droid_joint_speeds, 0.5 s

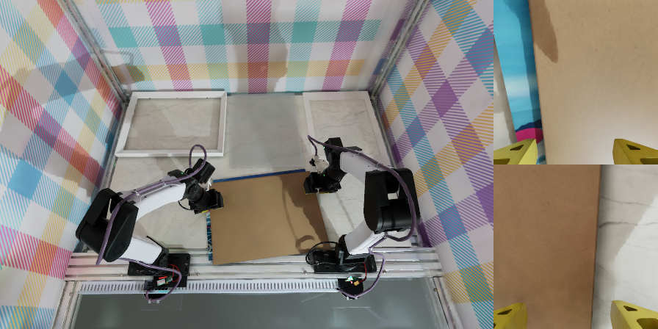R joints 5 92 50 -47 -16 -2, 247 -239 28, -2 28 -96, 12 -95 -28, 47. L joints -33 83 40 -37 13 -41, 193 136 26, 3 -28 -96, 12 -95 28, 45. Camera -160 -3 951, 50 1 -87, -1 -100 -2

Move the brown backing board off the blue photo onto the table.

[0.00, 0.01, -0.02, 0.01, 0.00, 0.00, 0.50, 0.00, 0.02, 0.00, -0.01, -0.01, 0.00, 0.52]
